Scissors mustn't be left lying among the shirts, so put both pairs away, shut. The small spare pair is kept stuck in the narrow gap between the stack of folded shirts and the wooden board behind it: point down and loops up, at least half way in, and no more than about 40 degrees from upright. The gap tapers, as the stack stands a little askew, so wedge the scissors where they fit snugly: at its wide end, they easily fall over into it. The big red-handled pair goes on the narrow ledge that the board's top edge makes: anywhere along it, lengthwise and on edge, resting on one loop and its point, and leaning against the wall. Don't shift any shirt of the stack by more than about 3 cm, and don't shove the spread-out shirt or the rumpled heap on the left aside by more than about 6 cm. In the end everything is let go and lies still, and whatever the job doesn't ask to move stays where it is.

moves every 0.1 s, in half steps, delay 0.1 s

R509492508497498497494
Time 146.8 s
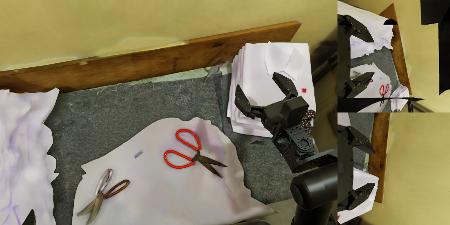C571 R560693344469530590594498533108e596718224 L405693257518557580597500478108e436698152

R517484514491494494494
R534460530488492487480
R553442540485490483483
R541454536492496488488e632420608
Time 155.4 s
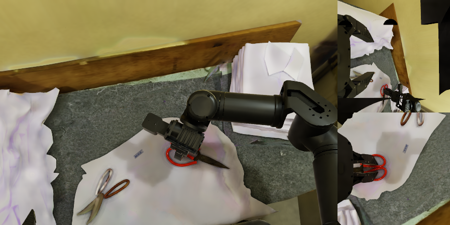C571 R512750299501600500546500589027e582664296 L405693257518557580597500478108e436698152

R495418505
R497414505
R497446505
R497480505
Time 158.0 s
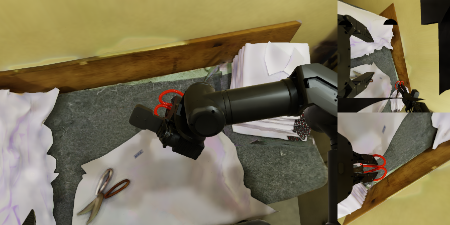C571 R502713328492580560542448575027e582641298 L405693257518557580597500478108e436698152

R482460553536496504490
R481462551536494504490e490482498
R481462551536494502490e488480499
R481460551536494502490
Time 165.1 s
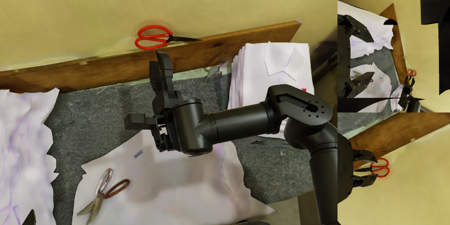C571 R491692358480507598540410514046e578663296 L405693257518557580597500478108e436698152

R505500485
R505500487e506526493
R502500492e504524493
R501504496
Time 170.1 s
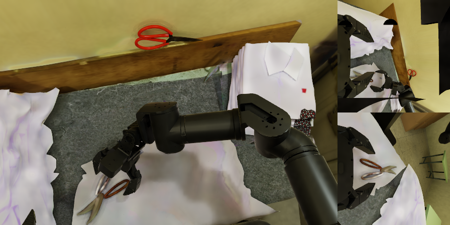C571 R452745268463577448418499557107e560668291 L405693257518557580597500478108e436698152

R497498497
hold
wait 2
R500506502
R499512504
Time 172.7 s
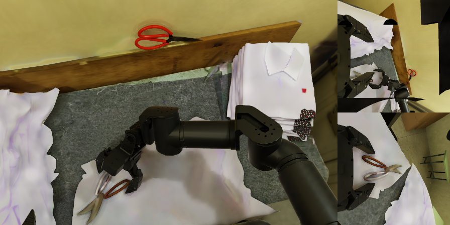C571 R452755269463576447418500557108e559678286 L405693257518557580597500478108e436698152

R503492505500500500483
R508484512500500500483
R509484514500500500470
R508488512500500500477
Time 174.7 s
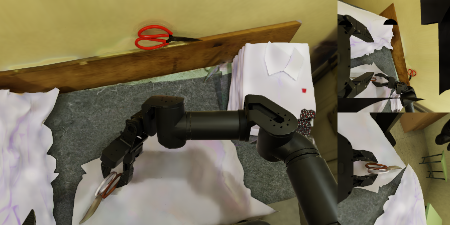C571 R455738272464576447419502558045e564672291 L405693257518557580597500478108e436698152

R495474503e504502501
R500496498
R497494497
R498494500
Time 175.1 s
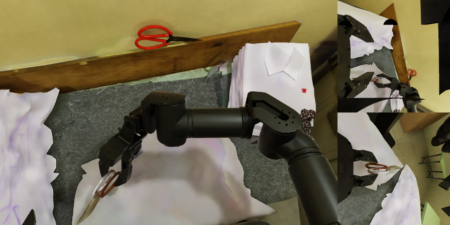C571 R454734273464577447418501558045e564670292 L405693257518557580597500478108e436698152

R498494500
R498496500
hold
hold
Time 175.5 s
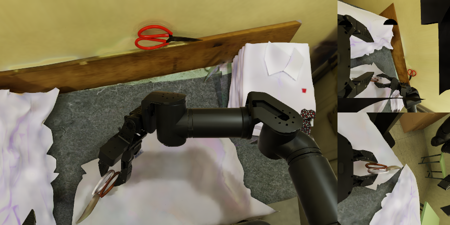C571 R454733273463576447418501558045e565670292 L405693257518557580597500478108e436698152

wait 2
R512492509504498499490
R524486520509496498490
R541478536515494497490
R554476542520492494490
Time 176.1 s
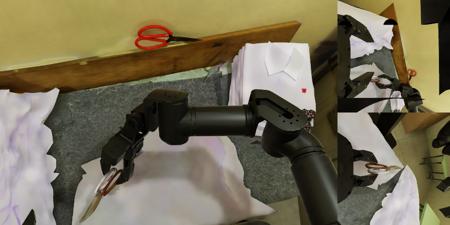C571 R457731275465579449417499556045e567668293 L405693257518557580597500478108e436698152

R550476542520494494490
R548476541519494496490
R554476542520492494490
R556474545520492494490
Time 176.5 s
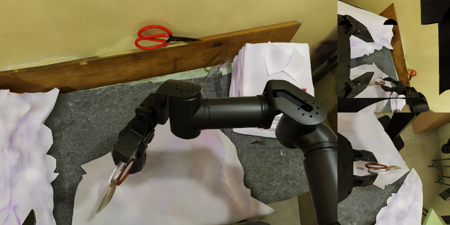C571 R468726283470586458414495551045e574661296 L405693257518557580597500478108e436698152

R535482528513496497490
R537482528513496497490
R547478537518494494490
R555470547520494494490
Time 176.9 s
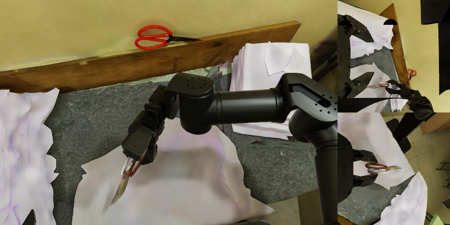C571 R476722289475591467412492546045e580655298 L405693257518557580597500478108e436698152

R534482530513496497490e524486501
R534484530513496497490e524488501
R546478532515494495490
R556470545520492494490
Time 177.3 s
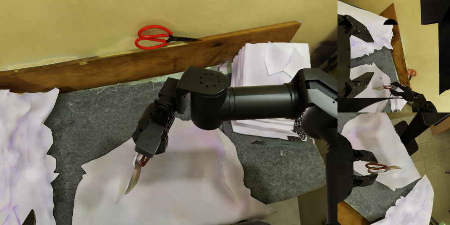C571 R485718296479595476409490541045e586650298 L405693257518557580597500478108e436698152

R534482530513496497490
R534482530513496497490
R548478535516494493490
R556470545520494494490
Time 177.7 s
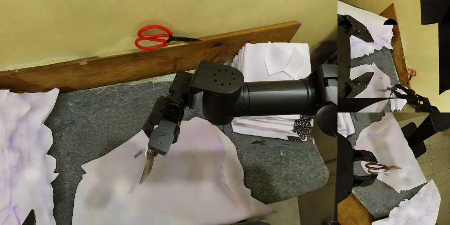C571 R494713302483597485407489536045e592645298 L405693257518557580597500478108e436698152

R534482530513496497490
R537482528513496497490
R548478535515492495490
R556470545520492494490
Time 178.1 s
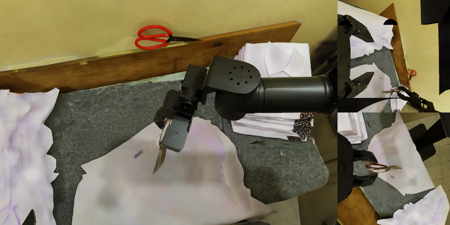C571 R502709309486599495405488530045e598641297 L405693257518557580597500478108e436698152

R536482530513496497490
R535482528513496497490
R547478537516494493490
R556470545520494494490
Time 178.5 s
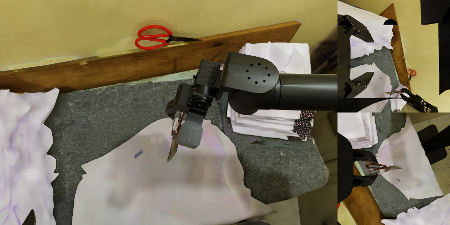C571 R509705315489599504404488525045e604638295 L405693257518557580597500478108e436698152

R535482528513498497490
R537482526511496496490
R548478535515494495490
R557470547519494496490
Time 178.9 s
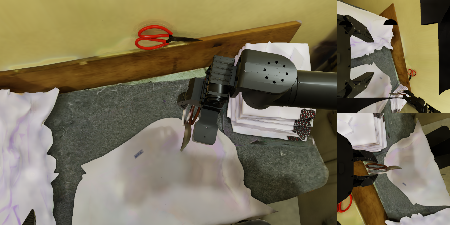C571 R519700322492599515402489519045e610635292 L405693257518557580597500478108e436698152

R535482528513496497490
R537482528513498497490
R548476535515494495490
R558470543518494494490e538480475
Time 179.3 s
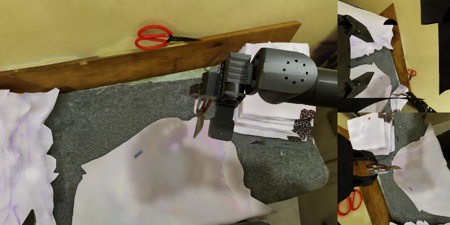C571 R528695329494596526401490513045e617633289 L405693257518557580597500478108e436698152

R537480528513498497490e522480484
R534480530513496497490
R545476536517492496490
R556470545519494496490
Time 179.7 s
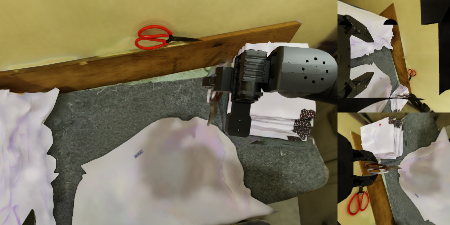C571 R537691336496593536401493508045e622630285 L405693257518557580597500478108e436698152

R537480528511498498490
R535480528511498498490
R545476538517494496490
R556470545519494496490
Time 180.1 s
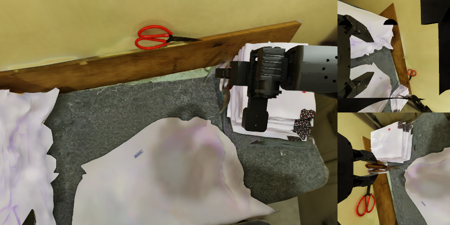C571 R545686342497589545400495503045e627630282 L405693257518557580597500478108e436698152

R535482526511496498490
R537480528513498497490
R545474538517494496490
R556470543519494496490
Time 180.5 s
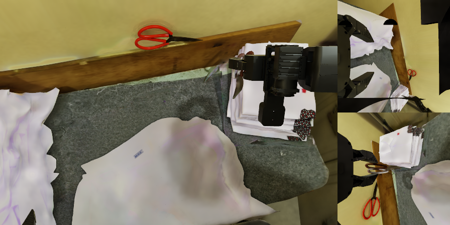C571 R554682349498584555400499498045e632630278 L405693257518557580597500478108e436698152

R537480528511498498490
R535478526511498498490
R543472536517494497490
R556466545519494496490
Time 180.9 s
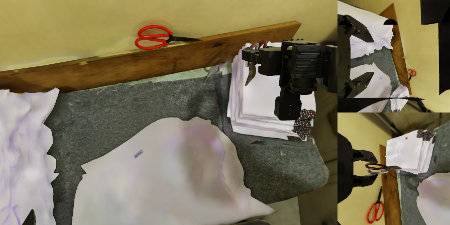C571 R562678355498578563400502494045e636631274 L405693257518557580597500478108e436698152

R537478528513496499490
R535478528513496499490
R545472536517494496490
R556466543519494496490
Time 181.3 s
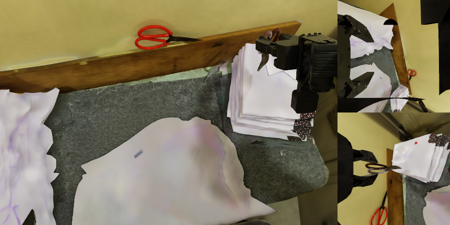C571 R571673362497570571401506489045e640632270 L405693257518557580597500478108e436698152

R535478526511496498490
R536484530513498499490
R542482542517494496490
R550486542517496496490
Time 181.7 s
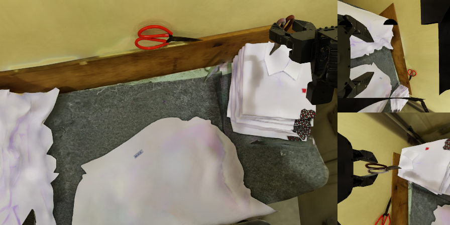C571 R577669368495563577401509486045e643633267 L405693257518557580597500478108e436698152

R537496539513496497490
R526508532509496498490
R519512527506496499490
R518514522506498499490
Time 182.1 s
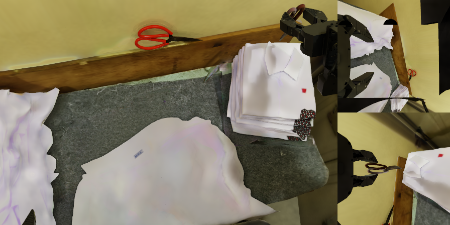C571 R585668377494554584402515483045e645635264 L405693257518557580597500478108e436698152

R514510519
R508508510502500500490
R504506509
R504508509504498501490
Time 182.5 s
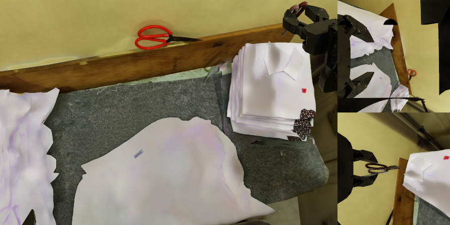C571 R588669380494552585403516483045e645636263 L405693257518557580597500478108e436698152

R506510511
R508512512502500498490
R506508511
R501506506
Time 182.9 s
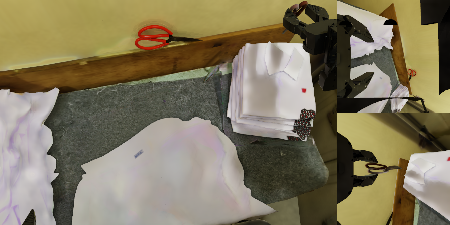C571 R589671382493550586403517483045e646637263 L405693257518557580597500478108e436698152

R499502504
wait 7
R501512504502500500490
R502522509
R505546507500500500490
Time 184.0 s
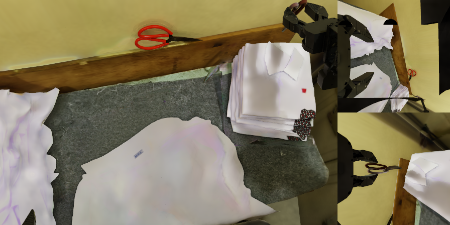C571 R589672384493549587403517483045e645637264 L405693257518557580597500478108e436698152

R504556511502500498490
R503568507
R500568502
R498566502498500498490
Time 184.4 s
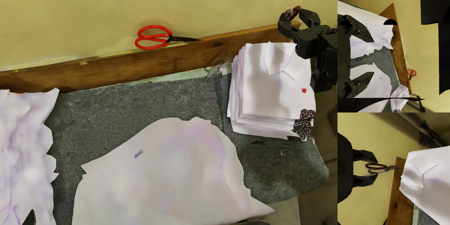C571 R589681386493547588403517483045e645640264 L405693257518557580597500478108e436698152

R496564501497500495490
R490562500497500495490
R489554502499502494490
R486552499499502494490
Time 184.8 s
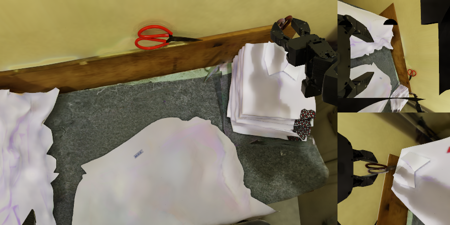C571 R588694387495548588403520483045e644642266 L405693257518557580597500478108e436698152

R480550498
R477544495499500496490
R475536495
R471528494499500496490
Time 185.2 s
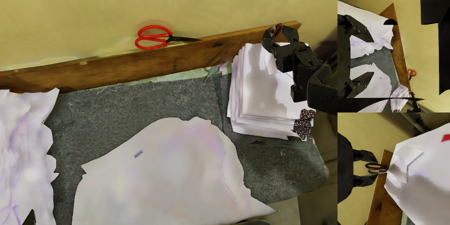C571 R585702387497548587404523484045e642644269 L405693257518557580597500478108e436698152

R469526493
R479516493e492516510
R481514494500500498490e494516507
R482512496
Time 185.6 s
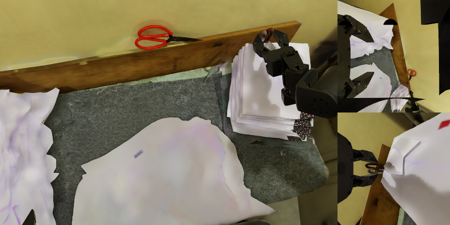C571 R579707386498549587404525484045e639646272 L405693257518557580597500478108e436698152

R481514494
R484508497
R486508497
R486510497
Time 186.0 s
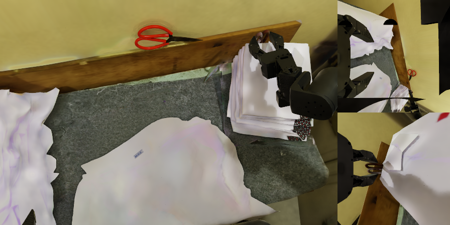C571 R576709385498548588404525484045e638647274 L405693257518557580597500478108e436698152

R491508496
R491508496
R491508496500500498490
R493506496
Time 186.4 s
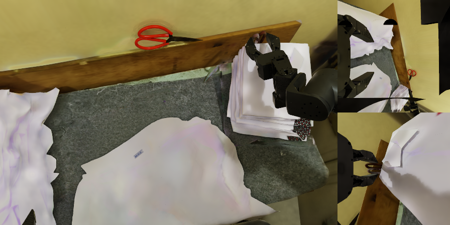C571 R574710385499548588405525484045e637647275 L405693257518557580597500478108e436698152

R497502497
hold
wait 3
R494504499
R490506498498502500490
